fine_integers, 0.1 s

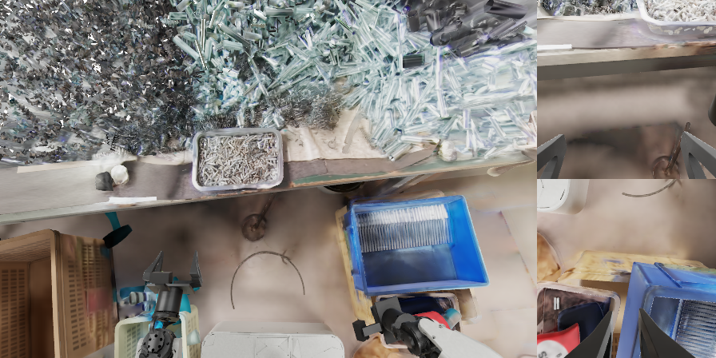R 297 -298 -109, 6 13 -99, 96 26 10, 20. L 442 254 8, 93 1 -36, 1 -100 -1, 89. Camera 432 4 792, 28 2 -96, 2 -100 -1
29712,-29779,-10934,-18766,-24696,-2268,2010,44198,25445,781,-25768,-43,-17743,8909

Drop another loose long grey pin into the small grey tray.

34103,-24159,-8116,-18115,-24954,-3391,2182,44193,25445,769,-25776,-43,-17731,8909
